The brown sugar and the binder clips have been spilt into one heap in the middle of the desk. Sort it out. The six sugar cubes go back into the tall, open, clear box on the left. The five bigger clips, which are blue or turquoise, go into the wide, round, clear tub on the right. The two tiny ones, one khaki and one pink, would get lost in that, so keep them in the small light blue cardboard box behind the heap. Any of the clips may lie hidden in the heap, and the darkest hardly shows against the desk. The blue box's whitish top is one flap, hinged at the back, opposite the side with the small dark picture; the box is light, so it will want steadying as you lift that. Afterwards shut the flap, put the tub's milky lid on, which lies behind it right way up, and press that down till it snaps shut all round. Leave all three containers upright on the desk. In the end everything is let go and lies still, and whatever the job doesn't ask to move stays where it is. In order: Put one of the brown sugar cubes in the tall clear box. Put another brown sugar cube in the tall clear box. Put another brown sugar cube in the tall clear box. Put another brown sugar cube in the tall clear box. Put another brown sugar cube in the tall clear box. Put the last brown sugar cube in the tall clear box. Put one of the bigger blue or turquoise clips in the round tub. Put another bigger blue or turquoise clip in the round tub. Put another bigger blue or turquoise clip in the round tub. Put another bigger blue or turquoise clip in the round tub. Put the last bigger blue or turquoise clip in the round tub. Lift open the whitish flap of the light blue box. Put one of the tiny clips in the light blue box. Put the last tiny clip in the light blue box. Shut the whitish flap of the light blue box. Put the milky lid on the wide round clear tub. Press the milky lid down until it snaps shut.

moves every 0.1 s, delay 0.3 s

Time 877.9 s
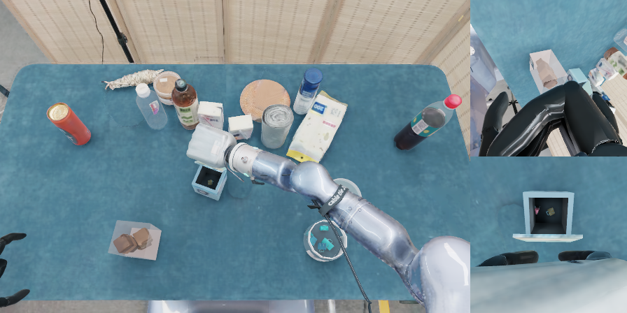C569 R485677317500600501406500535023e565606249 L396660255555576535499459591099e417626145

R498513488
R499512492
R499513494
R499512494
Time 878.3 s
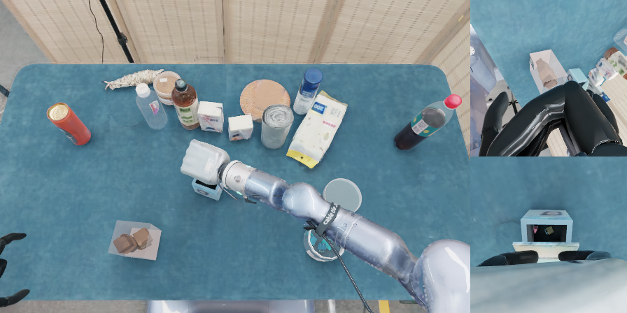C569 R482682309500600501406500534023e567609247 L396660255555576535499459591099e417626145

R500509496
R500507497
R500507498
R500508498
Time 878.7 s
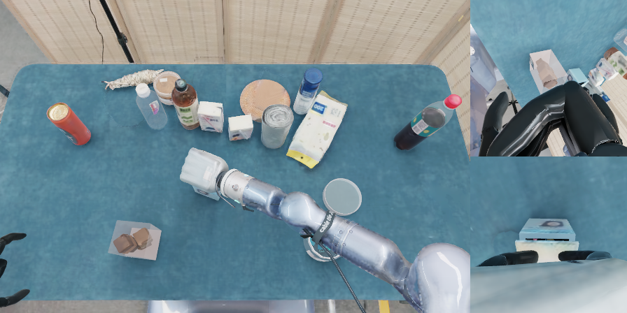C569 R481686307500600501406500534023e567612246 L396660255555576535499459591099e417626145

R501508498
R500507498
R501504499
R501503499
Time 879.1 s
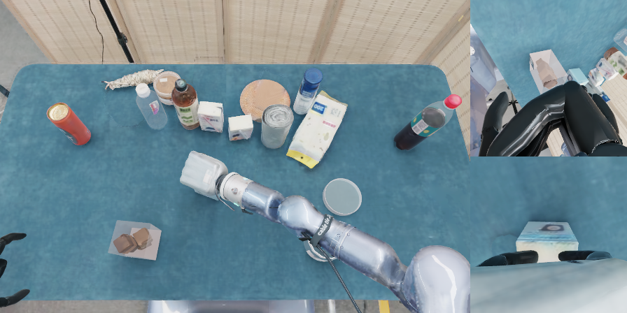C569 R481688306500600501406500535023e566614245 L396660255555576535499459591099e417626145

R501503499
R501503499
R501503499
R501503499
R501503499
R501503499
R501503499
R501503499
R501503499
R501503499
R501503499
R516492499498504501511
R531481498497508502511
R540486502498510502519
R538498500497510503516
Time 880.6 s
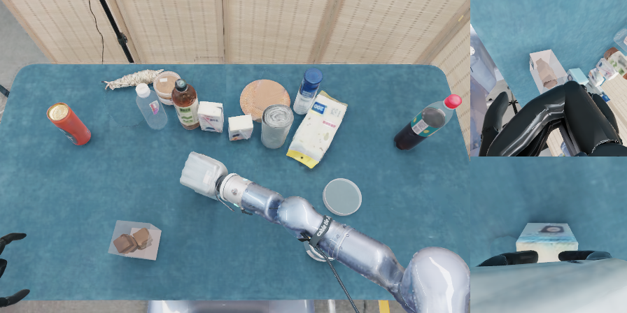C569 R482687305499600500407499536028e569614244 L396660255555576535499459591099e417626145

R537502498497510503509
R524500500498507502500
R524500500498507502515
R530499499498509503515
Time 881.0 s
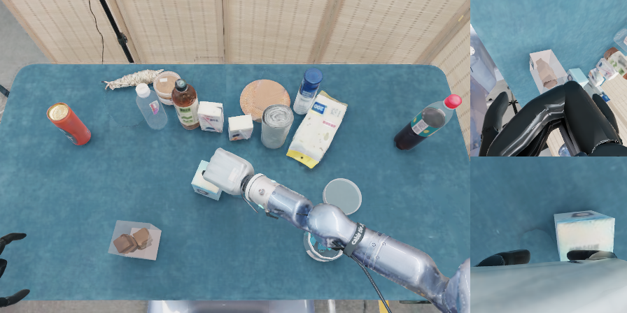C569 R498684305495600497413498549044e580611241 L396660255555576535499459591099e417626145

R539501501498511503508
R525500500498507502500
R524501499498507502514
R530501498498508503514
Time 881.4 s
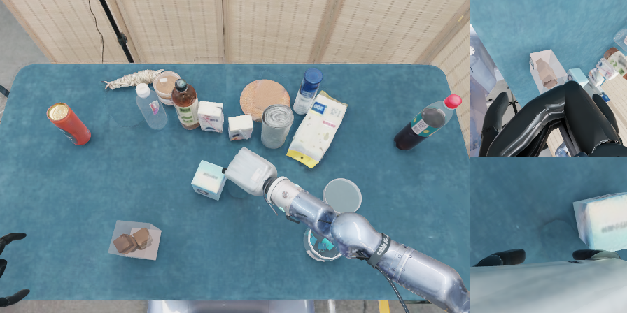C569 R510684305492600495419496558056e588612235 L396660255555576535499459591099e417626145

R538503500497511502508
R524501500498507501500
R523502499498506502511
R530503499498509503511
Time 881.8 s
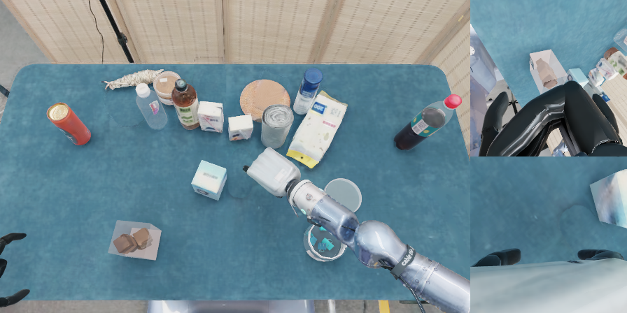C569 R522685305488599493426496567066e595613229 L396660255555576535499459591099e417626145

R538505500498511503507
R523502499499506502500
R523503499498506502510
R529505499498508503510
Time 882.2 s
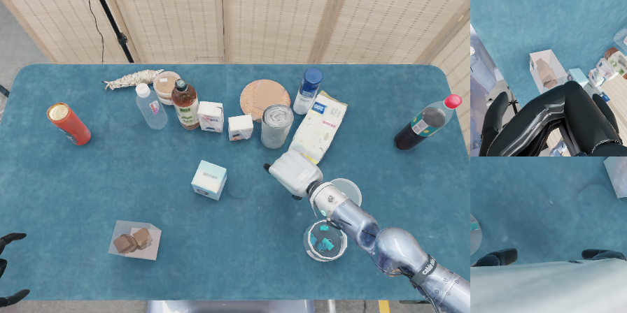C569 R533686305484598492435496576075e599614223 L396660255555576535499459591099e417626145

R538507499497511503506
R524504499498507502500
R523504499498506502508
R529507498498508503507
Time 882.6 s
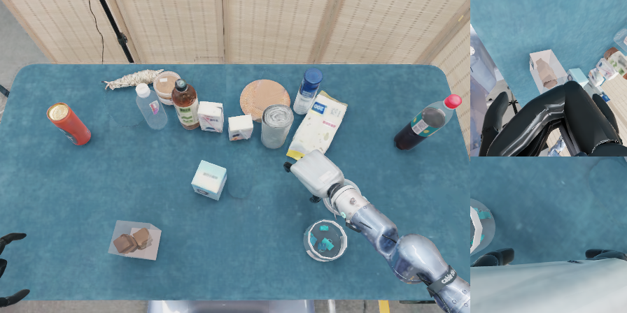C569 R545688304480598491443496582082e602615216 L396660255555576535499459591099e417626145

R537509499498511503505
R522506499498507502500
R522505499498506502507
R529507498498508503507
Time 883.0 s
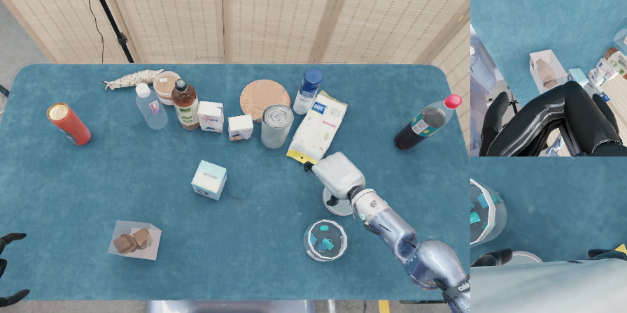C569 R557691304476597491453497588086e604617211 L396660255555576535499459591099e417626145

R535509498498510503505
R521506499498507502500
R517505499498505502507
R517505499499505502507
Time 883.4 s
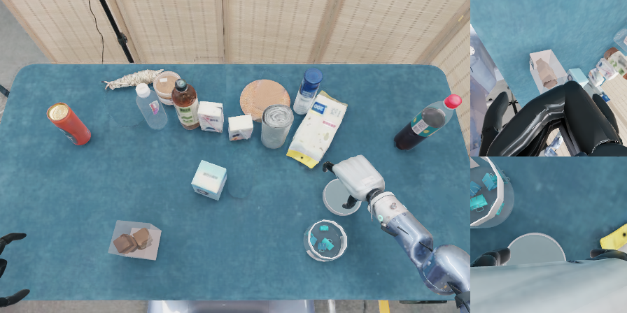C569 R568694303472596491463498593091e605618207 L396660255555576535499459591099e417626145

R518504499499506502505
R512503499499504502500
R511502500499503501500
R509502500499503501500
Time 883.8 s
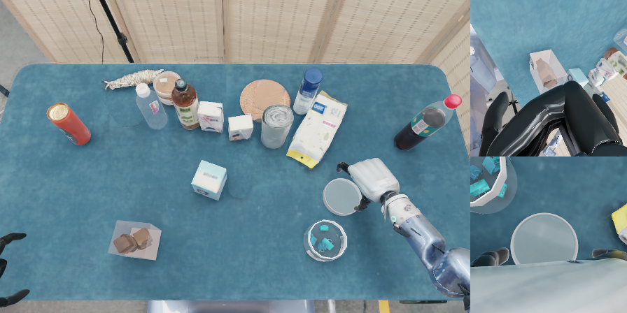C569 R575696303470595491470499595095e606619205 L396660255555576535499459591099e417626145

R507502500
R507502499499502501500
R507502499499503501500
R507502499
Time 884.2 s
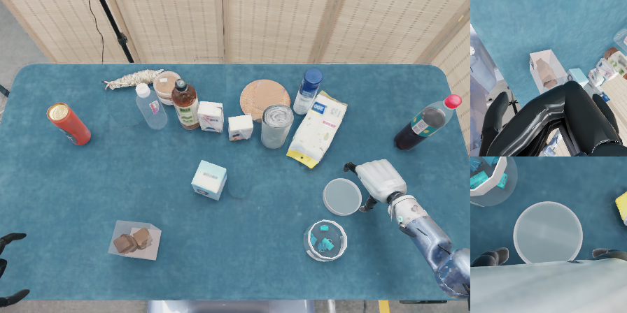C569 R579697303469595492473500596095e606619205 L396660255555576535499459591099e417626145

R506502499500502501500
R503501500
hold
hold
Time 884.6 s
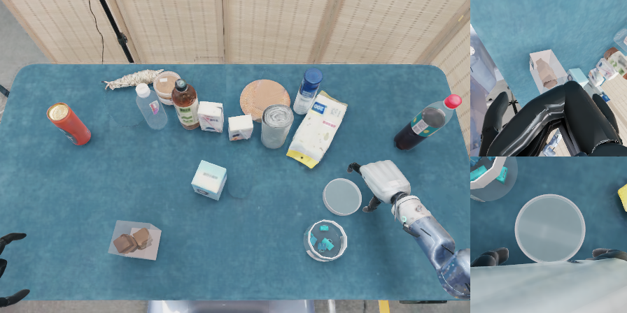C569 R581697303467594492476500597095e606619205 L396660255555576535499459591099e417626145

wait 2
R496507499
R493513498
R493514497
R497509498
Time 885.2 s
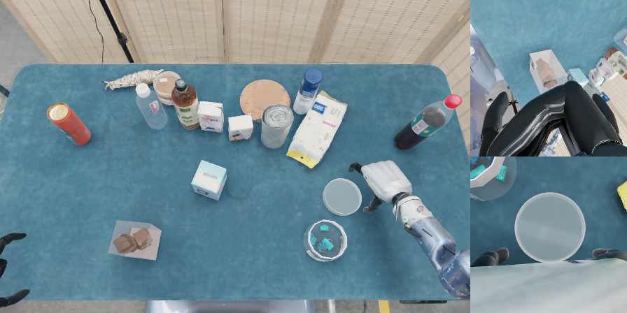C569 R581698303467594492476500597095e605621204 L396660255555576535499459591099e417626145

R498508499
R498508500
R498507499
R499506499
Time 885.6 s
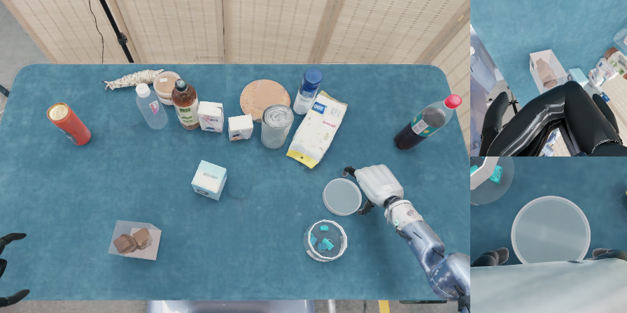C569 R579703302467594492476500597095e603625203 L396660255555576535499459591099e417626145

R500507500
R500507500
R499505500
R499502500500500500474
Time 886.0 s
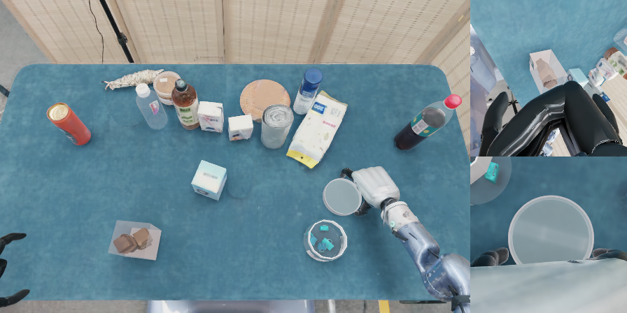C569 R578706302467594492476500597095e601627203 L396660255555576535499459591099e417626145

R500501500500500500474
R500500501500500500483
R500500501500500500483
R500500500500500500483
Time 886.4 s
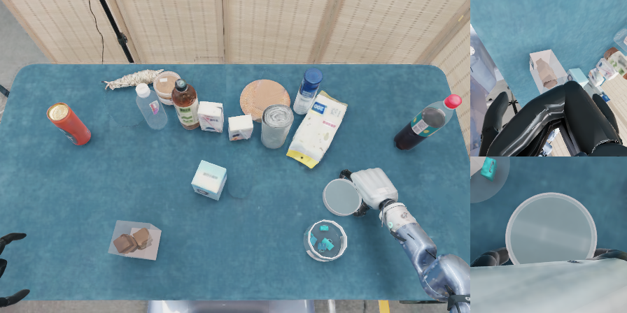C569 R578707302467594492476500597094e600629203 L396660255555576535499459591099e417626145

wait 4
R500483500
R500466500
R500460495
R497462490
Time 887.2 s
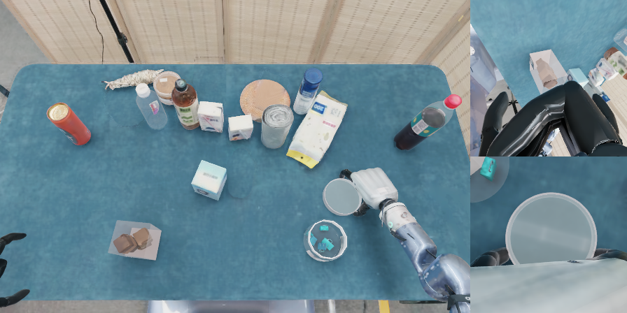C569 R577705302466594492476500597094e602625203 L396660255555576535499459591099e417626145

R491476479
R488489471
R488496472
R489496473
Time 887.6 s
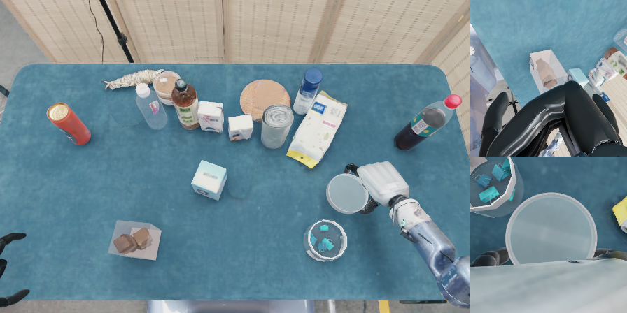C569 R575689298467594493476499597094e609615200 L396660255555576535499459591099e417626145

R488498471
R488499473
R493500484e501497491
R494500487e501497494
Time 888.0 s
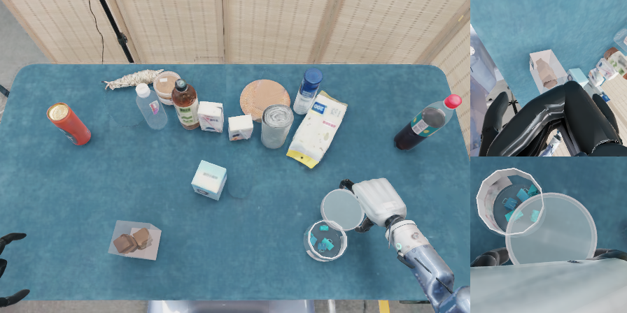C569 R569688286467594492476499597094e610613192 L396660255555576535499459591099e417626145

R495500486
R493500486
R496500489
R496500491
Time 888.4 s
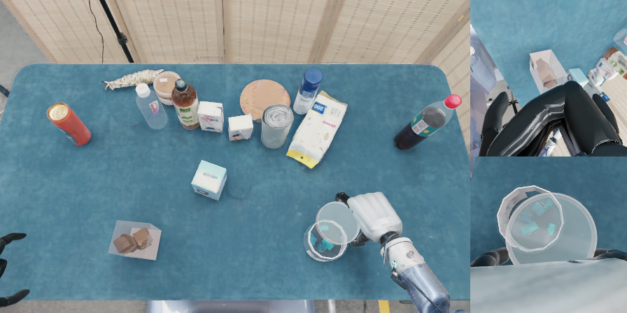C569 R565687279467594492476499597094e611613187 L396660255555576535499459591099e417626145

R497500492
R497500493
R497501493
R497501493
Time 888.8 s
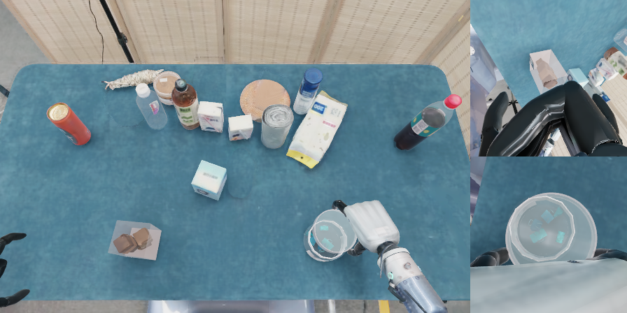C569 R564687275467594492476500597094e610613184 L396660255555576535499459591099e417626145

R497500494
R499500497
hold
hold
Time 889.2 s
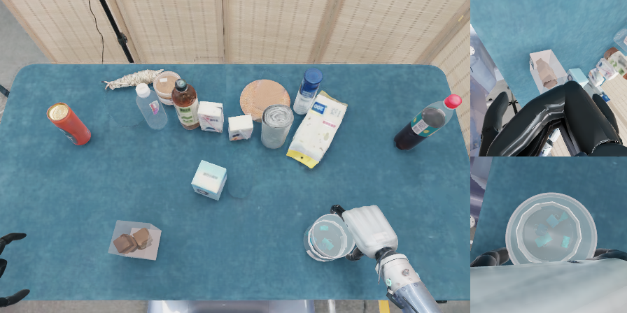C569 R563687273467594492476500597094e610614182 L396660255555576535499459591099e417626145

hold
R501508499498500505490
R501513499497500510490
R502509500498500508490
R499506500500500504490
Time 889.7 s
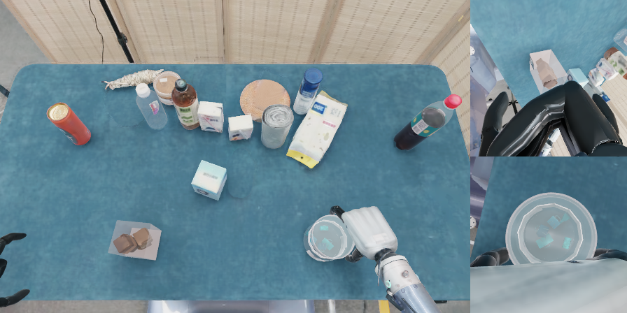C569 R562688273464593491476500597094e610614181 L396660255555576535499459591099e417626145

R499506501
R500505500
R498501500
R496500499
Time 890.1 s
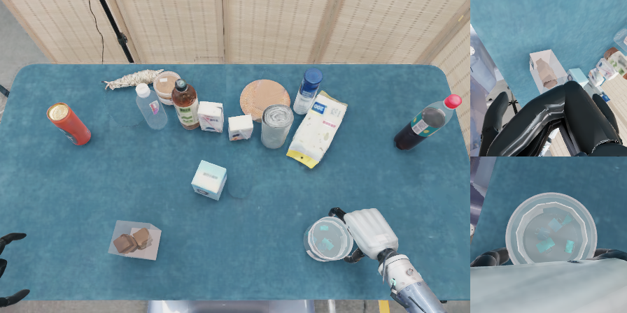C569 R563692272457590490476500597094e608617179 L396660255555576535499459591099e417626145

R495501499501499495490
R496503499502499491490
R497504500501500493490
R500506501501501496490
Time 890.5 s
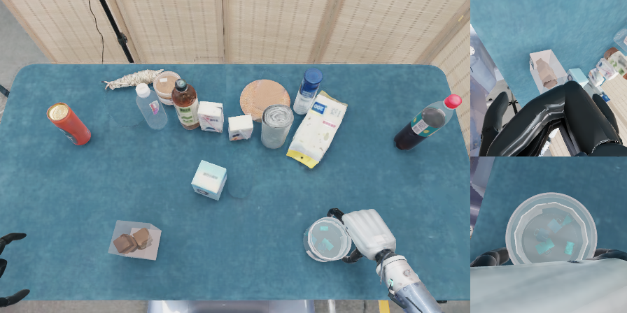C569 R562693272460591490476500597094e607619179 L396660255555576535499459591099e417626145

R500503501501500498514
R500501500500500500511
R501501500500500500507
hold
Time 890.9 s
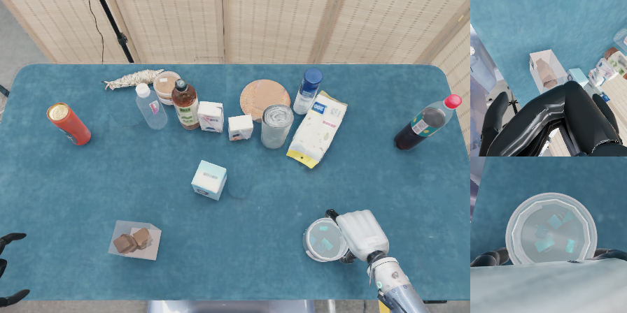C569 R561694272467594492476500597094e607620179 L396660255555576535499459591099e417626145

hold
hold
hold
hold
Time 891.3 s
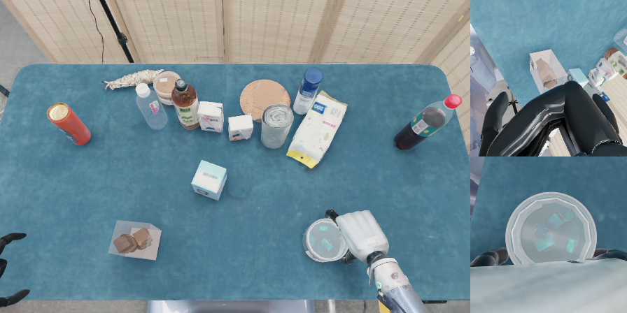C569 R561694272467594492476500597095e607619180 L396660255555576535499459591099e417626145

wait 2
R505489501
R511479503
R505482503500500499480
R495490500500500499480
R489496498500499499471
R491500498500500499480
R491502499500500499474
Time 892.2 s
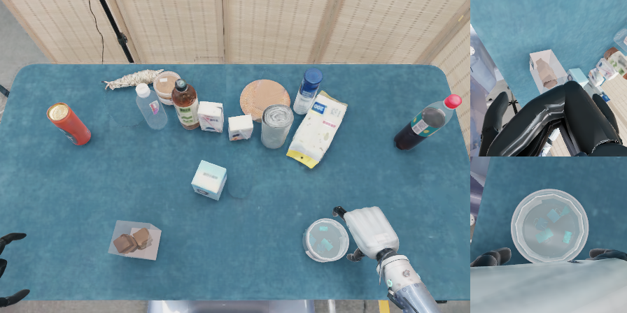C569 R563688273467594492476500597080e609615181 L396660255555576535499459591099e417626145

R491503499500500499480
R491503499500500499474
R490503499500499499481
R491506499500499499478
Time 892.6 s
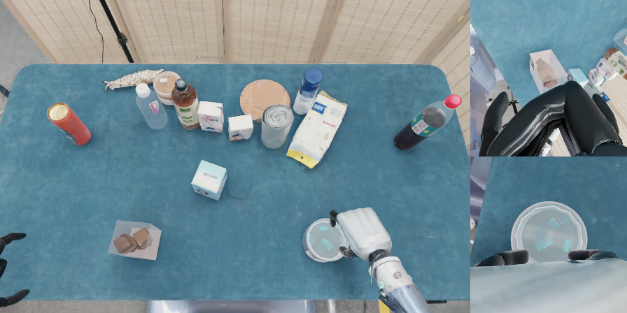C569 R560688272468595492477500597038e609617183 L396660255555576535499459591099e417626145

R493508499500500499484
R496507499
R498506500
R499507500
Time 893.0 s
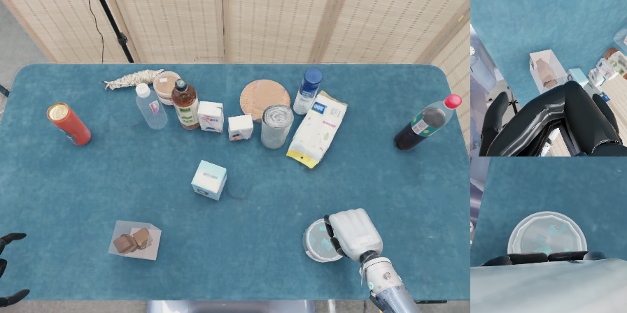C569 R556691272469595492476500597000e607620183 L396660255555576535499459591099e417626145

R499508499
R499508499
R500508499
R499505499
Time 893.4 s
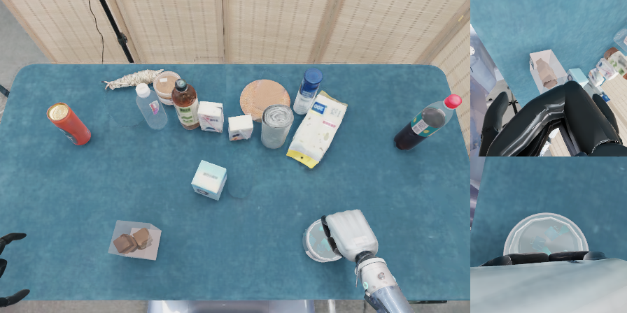C569 R556693272470595493477500597000e606622183 L396660255555576535499459591099e417626145

R500503499
R500502498
R500502498
R500502498
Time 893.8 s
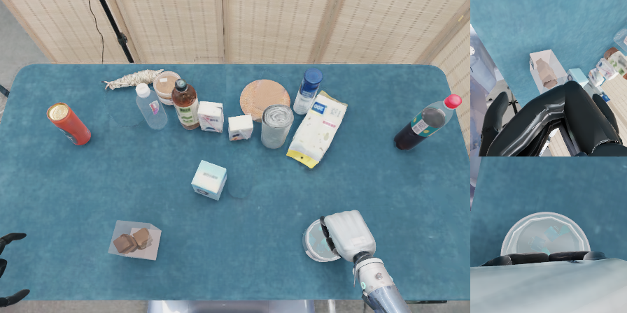C569 R556695272470595493476500597000e605624182 L396660255555576535499459591099e417626145

R500502498
R500502498
R500502498
R500502499
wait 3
R500503500
R500505500
R501506499
R501507498
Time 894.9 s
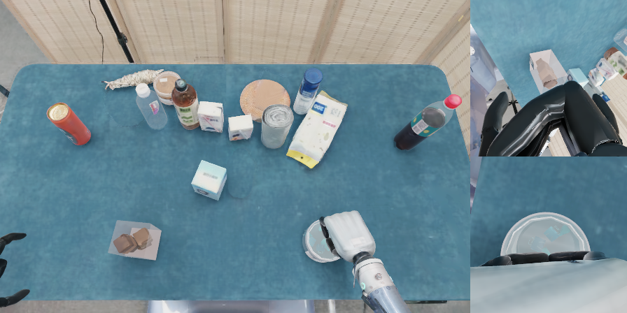C569 R555695272470595493476500597000e605624182 L396660255555576535499459591099e417626145

R501505499
R501504499
R502504498
R502504498
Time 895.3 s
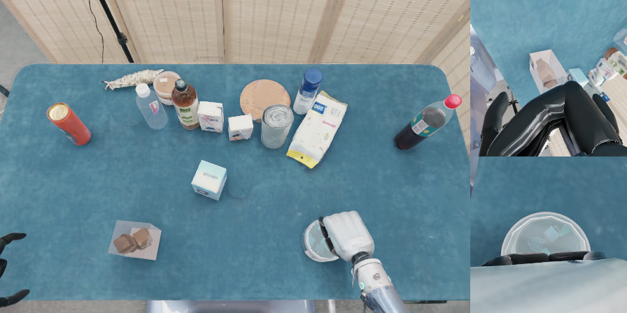C569 R555696273470595493476499597000e604625182 L396660255555576535499459591099e417626145

R502504498
R502504498
R502504498
R502504498
R502504498
R502504498
R502504498
R502504498
R502504498
R505484498501500501514
R509463497502501502508
R518457500507502504519
R525463501511502506519
R530466499512502506529
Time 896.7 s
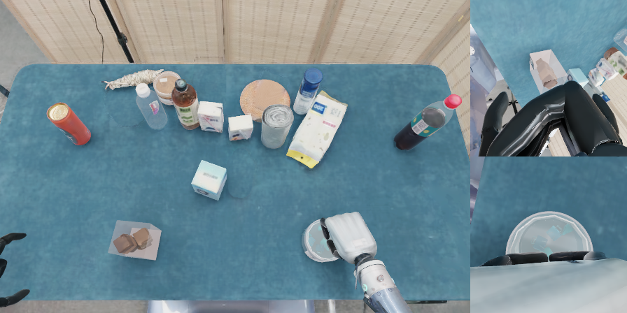C569 R557690271468595494477499597005e605622177 L396660255555576535499459591099e417626145

R528465500513502506523
R528466499513502506531
R528466499513502507523
R528466499512503507530
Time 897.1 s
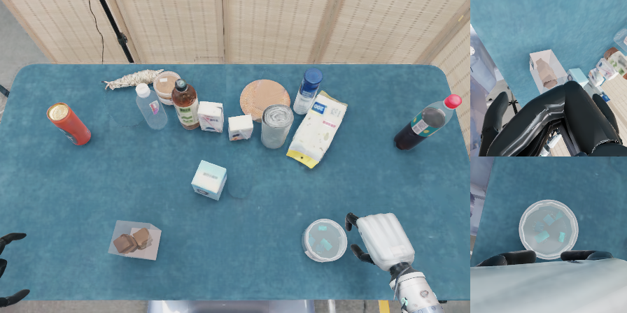C569 R568676271458590510482481597036e601619162 L396660255555576535499459591099e417626145

R528465498512503507523
R527465498512502507531e478517494
R527466498512502507524e483516499
R516481499508501502511
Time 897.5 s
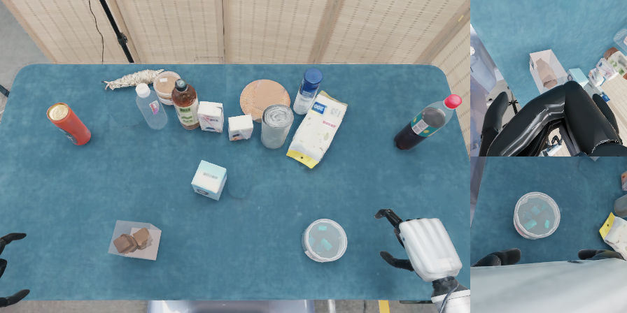C569 R579663270449582526489464593074e589625151 L396660255555576535499459591100e417626145

R505492500503500500500
R499497500
R501497501
R500497501
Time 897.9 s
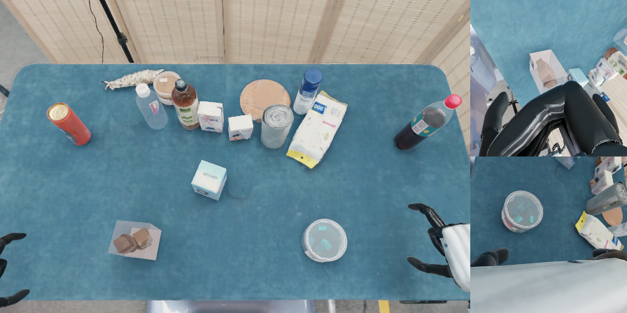C569 R586655269444575536494454588095e584630150 L396660255555576535499459591100e417626145

R500498501
hold
hold
hold
hold
